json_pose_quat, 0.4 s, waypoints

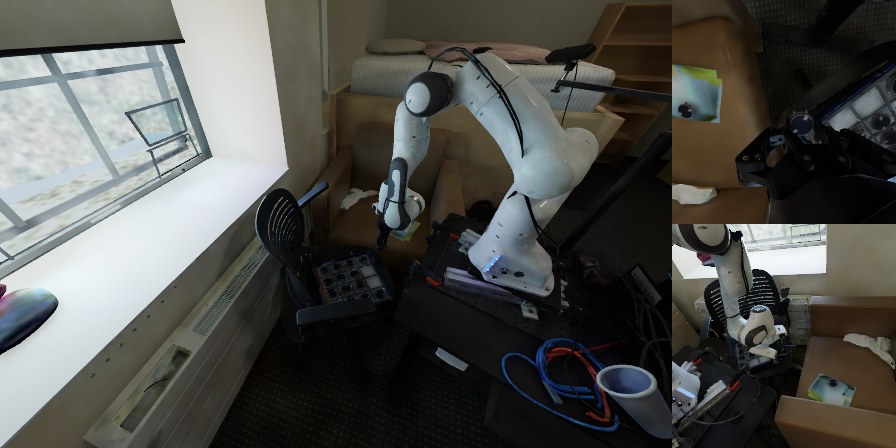R 394 -95 -186, -2 -1 -100, -14 99 -1, 45. Camera 117 684 618, 44 -63 -65, -82 -57 0
{"arm": {"position": [0.394, -0.095, -0.186], "rotation": [0.012, 0.070, -0.997, 0.003], "gripper": 0.045}}

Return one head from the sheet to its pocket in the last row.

{"arm": {"position": [0.398, 0.012, -0.201], "rotation": [0.002, 0.064, -0.998, 0.001], "gripper": 0.027}}
